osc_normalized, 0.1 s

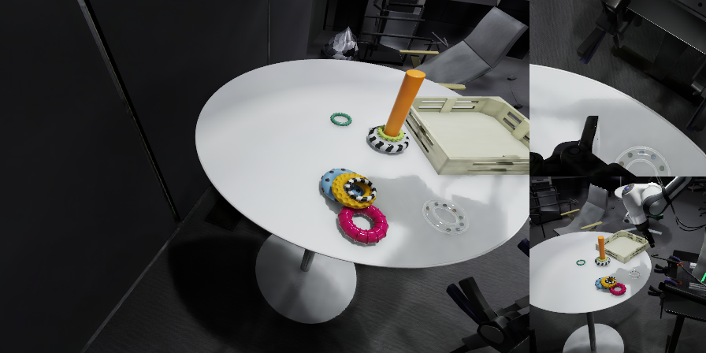R 330 25 226, -33 -27 -90, -54 84 -6, 88. Camera 282 521 439, 62 -30 -72, -42 -91 1

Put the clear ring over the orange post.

[0.030, 0.036, -0.076, -0.032, 0.026, 0.106, -1.00]
